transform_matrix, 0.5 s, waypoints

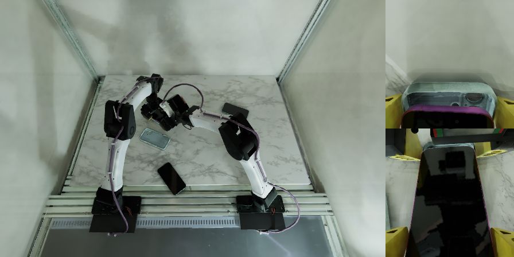R 409 109 49, 39 51 -76, 77 -64 -4, 72. L 477 195 13, 5 8 -100, 79 -61 -1, 75. Camera -110 -8 851, 50 -1 -87, -1 -100 1
right matrix: 0.505 0.771 0.388 0.409 0.575 -0.636 0.515 0.109 0.644 -0.037 -0.764 0.049; gripper: 0.072
left matrix: 0.605 0.794 0.048 0.477 0.791 -0.607 0.080 0.195 0.092 -0.010 -0.996 0.013; gripper: 0.075

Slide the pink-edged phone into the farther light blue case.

right matrix: 0.517 0.763 0.387 0.408 0.572 -0.645 0.507 0.108 0.637 -0.041 -0.770 0.046; gripper: 0.057
left matrix: 0.611 0.791 -0.026 0.463 0.790 -0.606 0.093 0.197 0.058 -0.077 -0.995 -0.014; gripper: 0.068
